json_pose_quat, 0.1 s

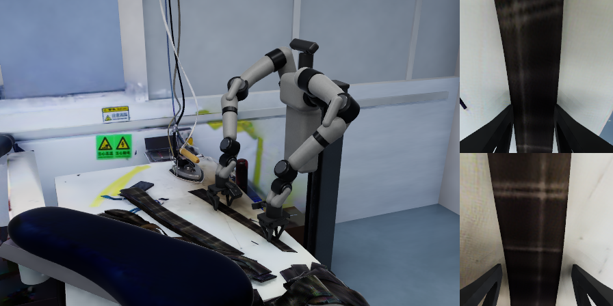R 387 95 12, 1 0 -100, 96 28 1, 64. L 299 389 12, 0 -1 -100, -98 -21 1, 37. Camera 918 1636 837, -32 -88 -34, -94 34 0
{"right": {"position": [0.387, 0.095, 0.012], "rotation": [0.001, 0.600, 0.800, 0.004], "gripper": 0.064}, "left": {"position": [0.299, 0.389, 0.012], "rotation": [0.007, 0.778, -0.628, 0.003], "gripper": 0.037}}

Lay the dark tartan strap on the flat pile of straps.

{"right": {"position": [0.386, 0.094, 0.009], "rotation": [0.003, 0.600, 0.800, 0.005], "gripper": 0.062}, "left": {"gripper": 0.000}}
